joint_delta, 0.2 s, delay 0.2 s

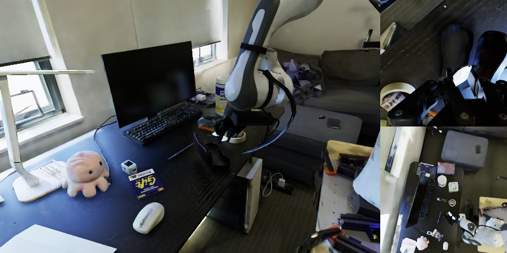R joints -17 16 21 -155 38 194 5, 465 -43 106, 35 -5 -94, 62 76 19, 29. Camera 183 612 521, 49 -75 -45, -85 -52 -6

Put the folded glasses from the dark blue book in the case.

R523528493506507535497490
